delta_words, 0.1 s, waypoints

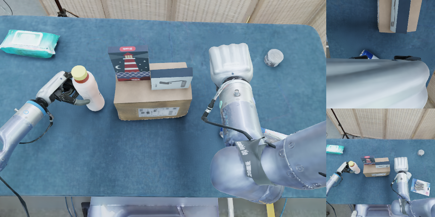R 152 483 280, -5 100 8, -9 -8 99, 53, tips -11 95 114, -24 141 132, -26 82 77, -42 82 68, -57 81 56. L -211 659 328, 97 26 1, -1 0 100, 56, tips 8 90 120, 24 138 140, 34 77 102, 40 80 69, 56 80 59. Camera 758, 4 92 38, 100 -4 0

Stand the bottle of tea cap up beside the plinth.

R right 0 tipaway 0 open 6t501501498i500499500 L right 1 down 4 away 1 tipaway 0 close 45t500499501
